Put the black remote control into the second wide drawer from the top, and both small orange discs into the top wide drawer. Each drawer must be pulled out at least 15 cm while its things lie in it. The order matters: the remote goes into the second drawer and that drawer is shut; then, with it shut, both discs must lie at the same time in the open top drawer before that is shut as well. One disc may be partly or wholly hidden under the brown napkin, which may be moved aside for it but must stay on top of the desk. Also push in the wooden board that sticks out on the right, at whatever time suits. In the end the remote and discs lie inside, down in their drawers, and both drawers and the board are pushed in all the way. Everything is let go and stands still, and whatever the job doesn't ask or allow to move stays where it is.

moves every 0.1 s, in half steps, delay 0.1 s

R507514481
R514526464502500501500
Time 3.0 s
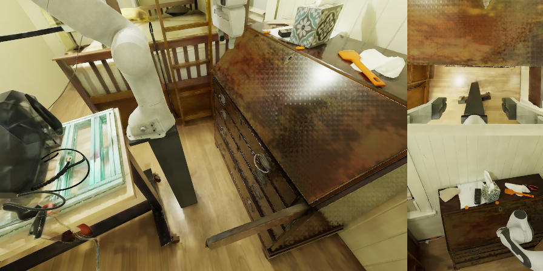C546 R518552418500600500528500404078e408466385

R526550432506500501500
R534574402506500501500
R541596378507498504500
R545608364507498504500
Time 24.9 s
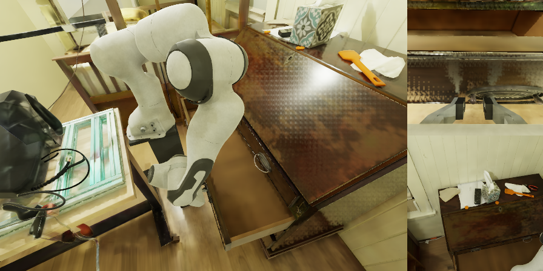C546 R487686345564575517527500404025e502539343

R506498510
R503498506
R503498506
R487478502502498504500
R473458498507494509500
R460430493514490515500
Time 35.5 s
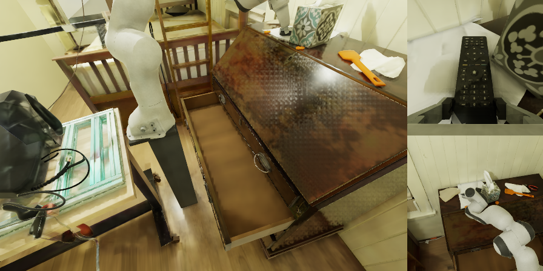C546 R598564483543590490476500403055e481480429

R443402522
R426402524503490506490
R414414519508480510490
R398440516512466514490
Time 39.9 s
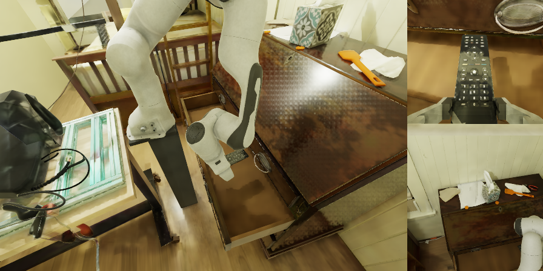C546 R509659355530593521545506411055e513508392

R574644497499488481490
R575628514504492489490
R581616524506494490490
R571596525506496490490
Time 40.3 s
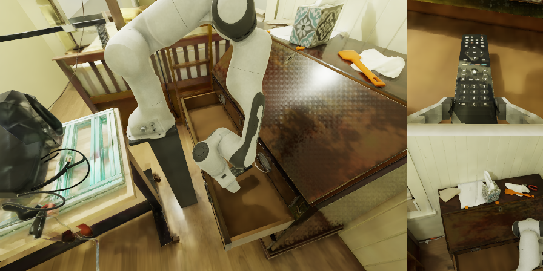C546 R517680352535592519550499414055e520529390

R559580523507498492490
R544560519506500494490
R537546517506502494490
R532530517506504497490
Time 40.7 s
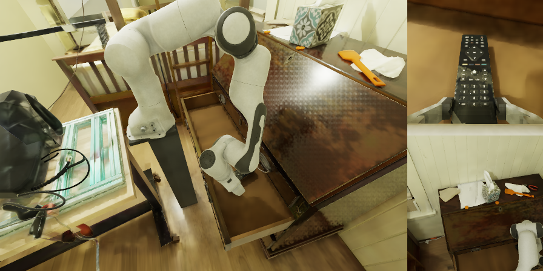C546 R521689353536591520552498415055e521538391

R529518517506504497490
R527510518506504497490
R527506518508504495490
R527506518508504495520
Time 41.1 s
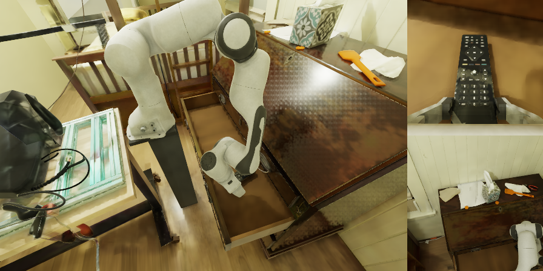C546 R521691352535591520552498415055e521540391

R527506518508504495520
R523504516506502497518
R516502512
R506500506
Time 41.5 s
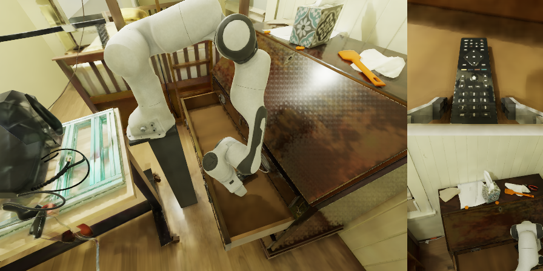C546 R524691354537590521551499414075e521541390

hold
R497498501
R497498501
R496498502
R498496503
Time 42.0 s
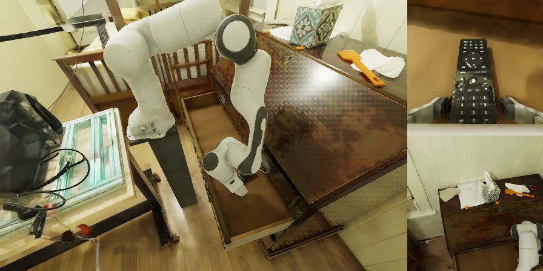C546 R524692354538590522550500414074e521541390

R499496502
hold
hold
hold
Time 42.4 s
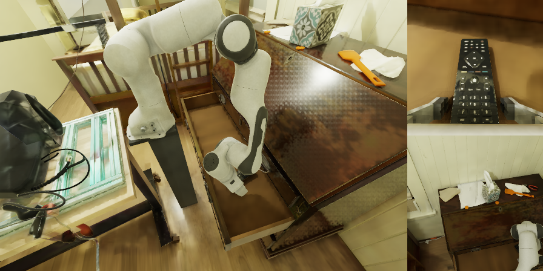C546 R524692355537590522551500414074e521540390

hold
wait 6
R491476499
R488452497
R480410495
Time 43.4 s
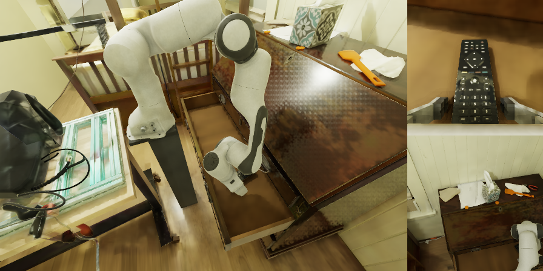C546 R524691355537590522551501414074e520539390

R476376490
R462346489
R449330491
R417352491510510494493
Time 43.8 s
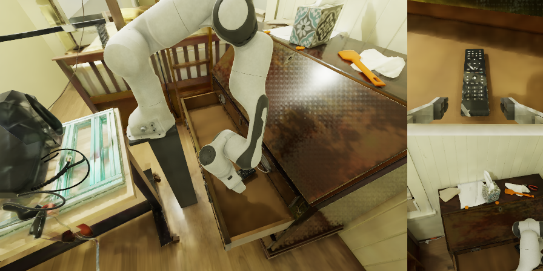C546 R519674351535591521551501414074e518524388

R389378491517520494493
R361420488526530492486
R345452479530534492486
R352478476530536492486
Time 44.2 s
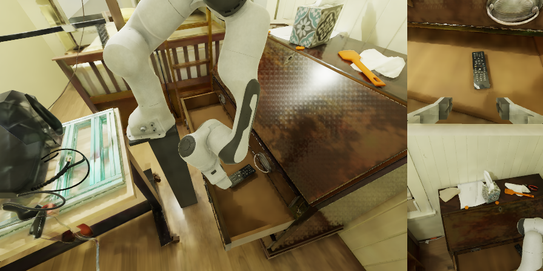C546 R500659350537589526541509409041e514512382

R366492472530536492486
R404530478524528486486
R434564487519518483486
R470600496516510481500
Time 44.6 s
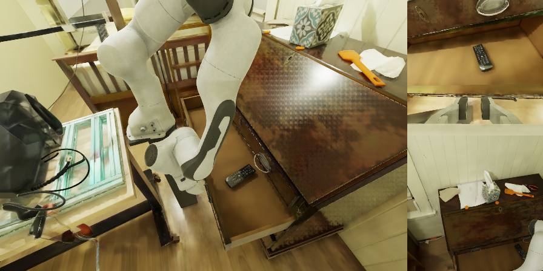C546 R483658347544585530527520406023e511513367

R491626504512502479492
R517622507508498482500
R529606506504498486500
R534576501499498490500
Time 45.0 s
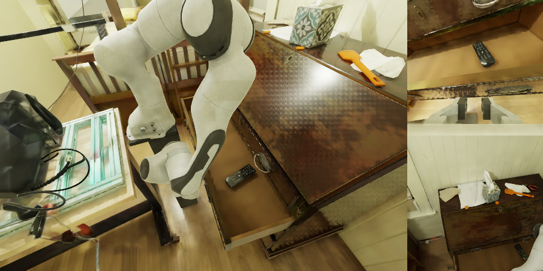C546 R481671350552578536524527407020e510526357

R539550497496498491500
R538532495495500492500
R537522492494500494500
R540518496493502496500
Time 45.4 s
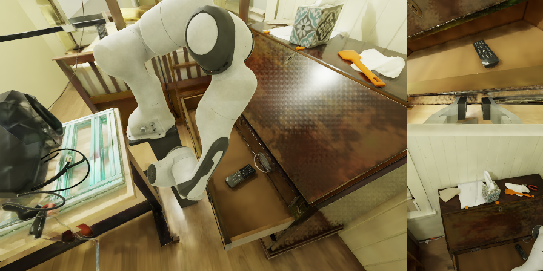C546 R485675351553576537526527407020e511531357

R549518499495502497500
R568518503492502493500
R585516508493502491500
R615516514489502484500
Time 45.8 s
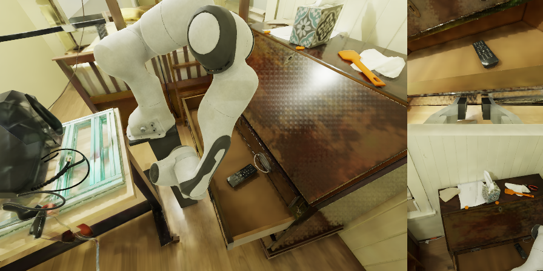C546 R489675352554576536526525407020e512531359

R637514520485502477500
R657512525482502471500
R669512528481502466500
R673510530479502465500
